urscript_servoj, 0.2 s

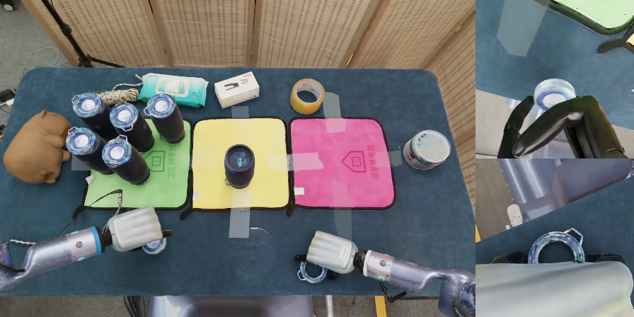R joints 43 -84 -23 -57 -120 69 25, 247 -221 12, -44 16 -88, 38 92 -2, 79, tips -11 84 132, -20 148 143, -27 81 91, -40 84 74, -56 80 64. L joints -39 -66 -5 -84 132 44 -9, 301 195 84, -34 -16 -93, 43 -90 0, 58, tips 19 87 127, 35 134 144, 34 79 85, 49 83 74, 61 81 59. Camera 229 -18 865, 35 1 -94, 3 -100 0
servoj([0.7492, -1.4579, -0.4057, -1.0016, -2.0868, 1.2110, 0.4277]) # right
rq_move(60) # right
set_thumb([-0.011, 0.084, 0.132]) # right
set_index([-0.020, 0.148, 0.143]) # right
set_middle([-0.027, 0.081, 0.091]) # right
set_ring([-0.040, 0.084, 0.074]) # right
set_little([-0.056, 0.080, 0.064]) # right
servoj([-0.6837, -1.1569, -0.0884, -1.4711, 2.3115, 0.7679, -0.1524]) # left
rq_move(109) # left
set_thumb([0.019, 0.087, 0.127]) # left
set_index([0.035, 0.134, 0.144]) # left
set_middle([0.034, 0.079, 0.085]) # left
set_ring([0.049, 0.083, 0.074]) # left
set_little([0.061, 0.081, 0.059]) # left

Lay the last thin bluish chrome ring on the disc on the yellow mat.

rq_move(43) # right
set_thumb([-0.011, 0.084, 0.131]) # right
servoj([-0.7498, -1.1184, -0.1162, -1.5239, 2.2771, 0.7041, -0.1891]) # left
rq_move(154) # left
